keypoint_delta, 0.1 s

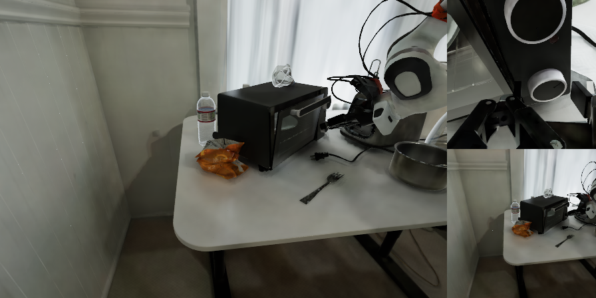R 379 292 739, -54 57 62, 82 20 54, 55. Camera 366, 0 46 89, 100 -1 0

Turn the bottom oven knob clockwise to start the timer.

R507499492495498497502503501
